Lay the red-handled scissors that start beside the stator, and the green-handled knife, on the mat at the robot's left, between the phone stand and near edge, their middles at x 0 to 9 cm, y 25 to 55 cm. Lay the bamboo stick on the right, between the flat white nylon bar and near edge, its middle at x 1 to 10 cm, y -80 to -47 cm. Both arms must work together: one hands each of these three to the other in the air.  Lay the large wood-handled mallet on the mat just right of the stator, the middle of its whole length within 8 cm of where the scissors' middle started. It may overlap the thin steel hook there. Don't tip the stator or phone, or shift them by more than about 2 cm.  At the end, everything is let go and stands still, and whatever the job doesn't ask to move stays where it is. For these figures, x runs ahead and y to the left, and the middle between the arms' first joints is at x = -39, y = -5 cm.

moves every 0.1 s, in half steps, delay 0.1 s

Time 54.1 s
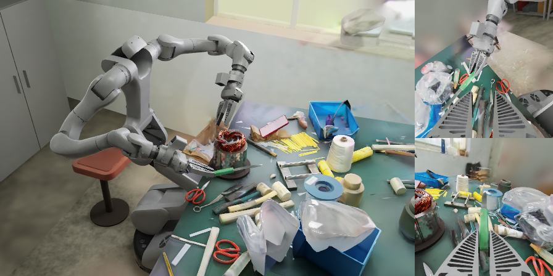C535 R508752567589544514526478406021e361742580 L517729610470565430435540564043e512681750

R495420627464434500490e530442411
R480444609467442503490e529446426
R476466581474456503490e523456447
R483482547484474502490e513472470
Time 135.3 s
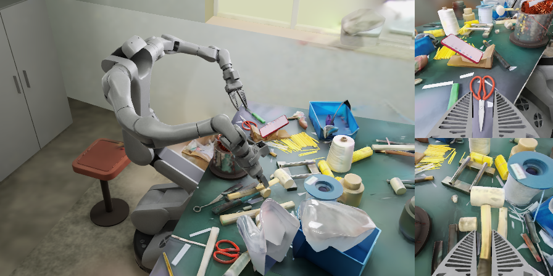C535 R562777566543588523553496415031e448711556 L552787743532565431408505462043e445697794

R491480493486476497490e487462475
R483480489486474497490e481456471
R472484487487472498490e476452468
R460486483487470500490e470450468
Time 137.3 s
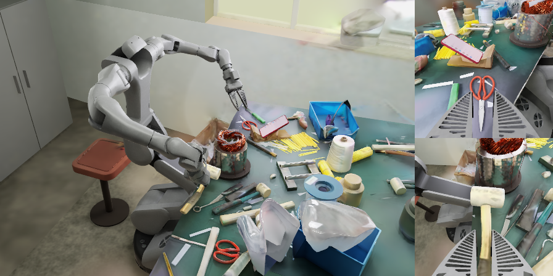C535 R495781570509584553594510468031e408684539 L552787743532565431408505462043e445697794

R496500506
R497502503
R497502503
R495502504
R495502504
R497502503
R497502503
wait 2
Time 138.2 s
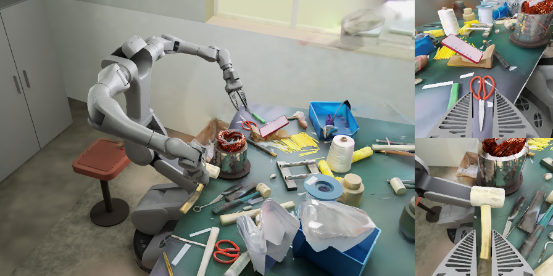C535 R494781570509584554595510469031e408684539 L552787743532565431408505462043e445697794

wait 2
R502510506499500498490
R506522511499500496490
R504528511499500496490
R502528512499500496490
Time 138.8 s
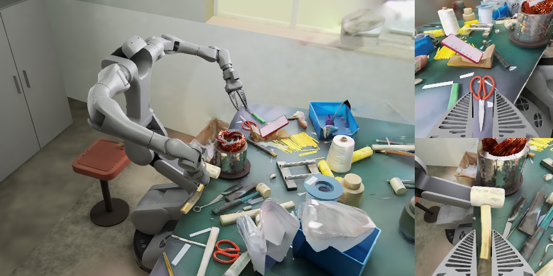C535 R495783572511584553595508469031e408684539 L552787743532565431408505462043e445697794

R504528511e506484500
R504528511499500496490e510480498
R516510503496500495490
R513508508498500494490
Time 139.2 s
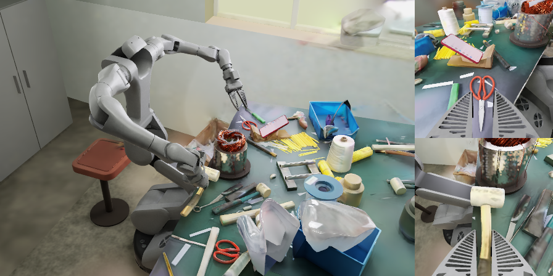C535 R495789575512584553595506469031e409683539 L552787743532565431408505462043e445697794

R507516508
R503520508
R503520508497500499490
R506516506e508492499
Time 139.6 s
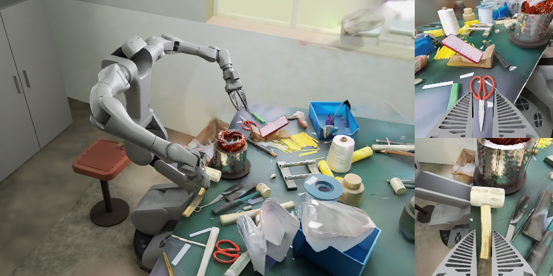C535 R497792577514584552595504468031e409683539 L552787743532565431408505462043e445697794

R503516503497500499490e508490499
R507510502
R508508504499500496490
R506510504
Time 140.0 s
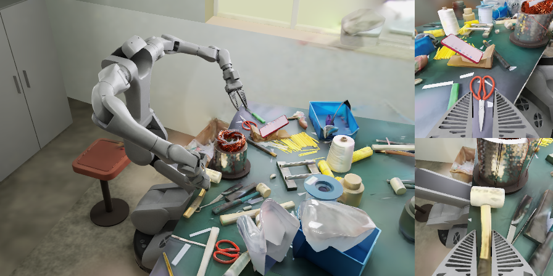C535 R498795578515584551595502468031e411682539 L552787743532565431408505462043e445697794

R501510504
R503510501
R505508502499500498490
R507508502
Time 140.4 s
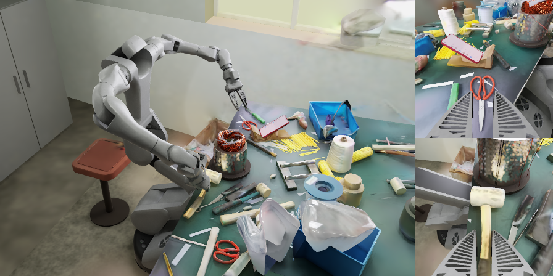C535 R497797579515584552595502468031e411683539 L552787743532565431408505462043e445697794

R504504501
R504504499
R506504498
R506506498
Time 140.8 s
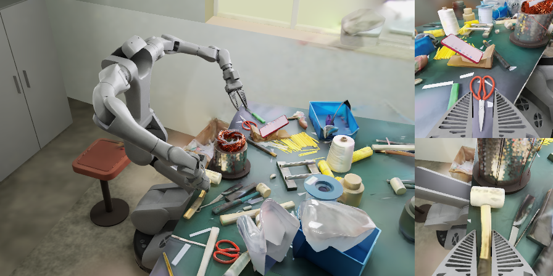C535 R497798579515584552595502468031e411683539 L552787743532565431408505462043e445697794

R508508497
R508508497
R508506497
R508506497
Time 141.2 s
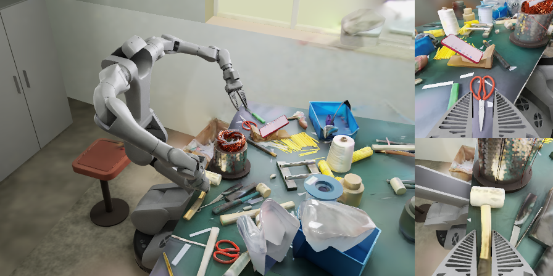C535 R497800579515584552595502469031e412684539 L552787743532565431408505462043e445697794

R507504495
R507504495
R507504495
R507504495
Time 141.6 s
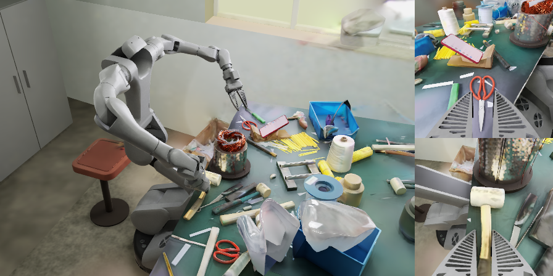C535 R497800579515584552595502469031e412684539 L552787743532565431408505462043e445697794

R508504497
R508504497
R507504495
R509504495
R507504495
R507504495
R507504495
R507504495
R508504497
R508504497
R509504495497502497520
R509504495497502497520
R507502495499502498518
R500502494
hold
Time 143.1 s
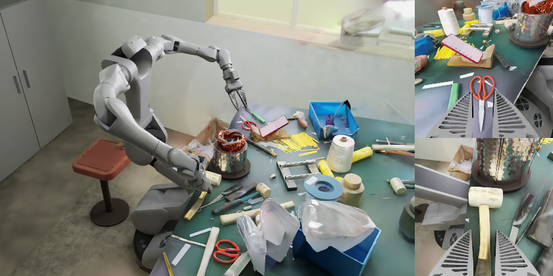C535 R498800579516584551595501468048e412684539 L552787743532565431408505462043e445697794

hold
hold
R501488496
R498476494501498502500
R498470490501500504500
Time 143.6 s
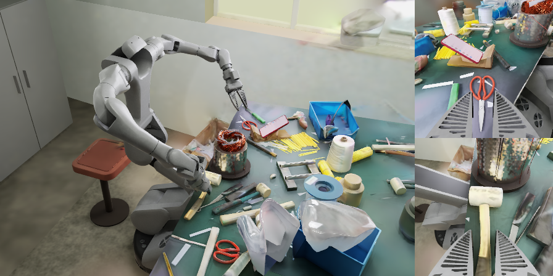C535 R497798578515584552595502469048e411684539 L552787743532565431408505462043e445697794

R500470487
R500472487499502504500
R498472488
R498472488501500504500
